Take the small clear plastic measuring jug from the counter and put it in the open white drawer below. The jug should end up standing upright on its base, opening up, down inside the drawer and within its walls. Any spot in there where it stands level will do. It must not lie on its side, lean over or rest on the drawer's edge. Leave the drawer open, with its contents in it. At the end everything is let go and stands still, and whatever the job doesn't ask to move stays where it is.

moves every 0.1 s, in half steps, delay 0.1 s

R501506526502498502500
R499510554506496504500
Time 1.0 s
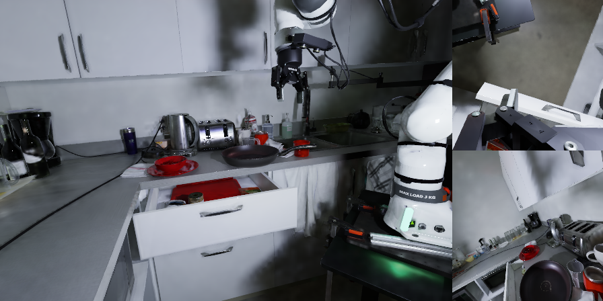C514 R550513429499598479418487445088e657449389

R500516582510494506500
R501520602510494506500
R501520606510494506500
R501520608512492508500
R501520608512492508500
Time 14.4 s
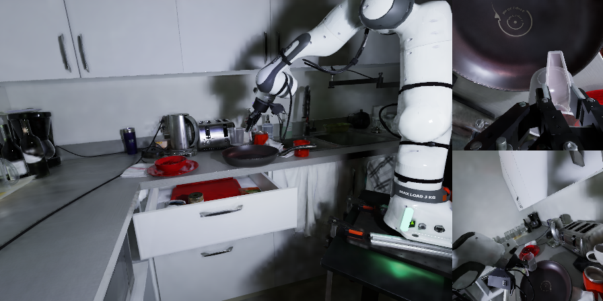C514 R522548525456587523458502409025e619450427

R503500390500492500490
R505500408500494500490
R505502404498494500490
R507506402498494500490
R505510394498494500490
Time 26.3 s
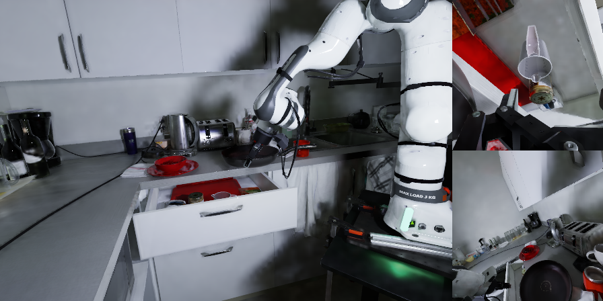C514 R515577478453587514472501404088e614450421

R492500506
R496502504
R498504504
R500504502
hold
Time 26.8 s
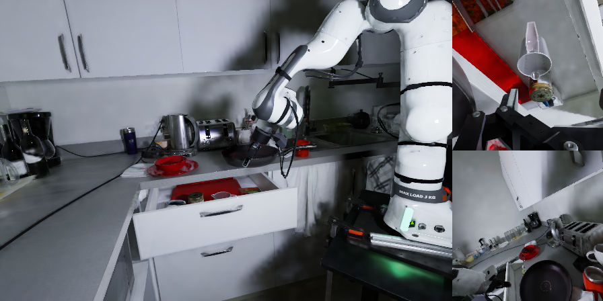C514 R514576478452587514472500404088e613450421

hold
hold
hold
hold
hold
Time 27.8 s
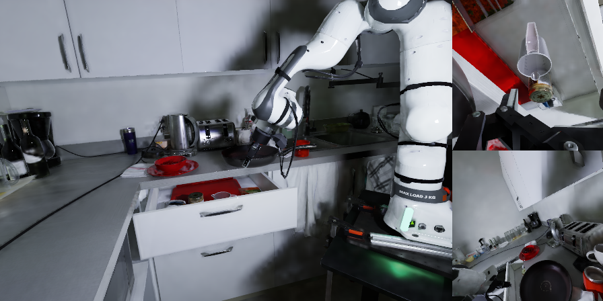C514 R514577478452587514473500404088e613450421

hold
hold
hold
hold
hold
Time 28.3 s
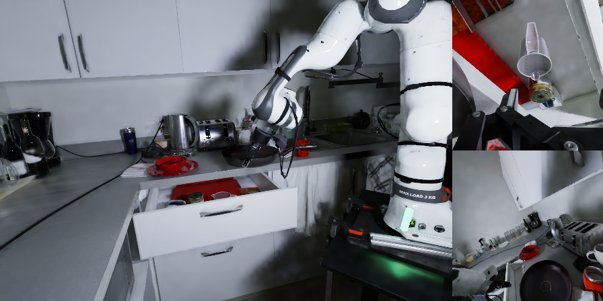C514 R514577478452587514473500404088e613450421

done
